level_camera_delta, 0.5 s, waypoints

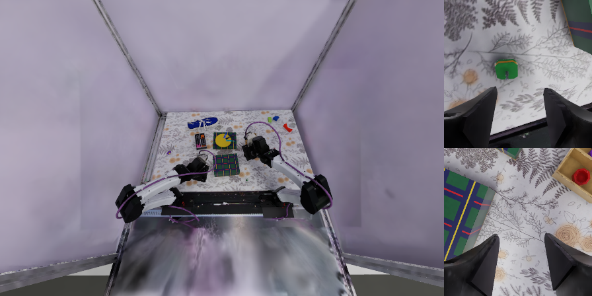R 154 843 451, -36 71 61, 87 0 50, 50. L -149 902 315, 23 88 41, 94 -10 -31, 49. Camera 958, -2 86 50, 100 2 0

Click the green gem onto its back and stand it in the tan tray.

R500500500500500500499 L491497510511494509501
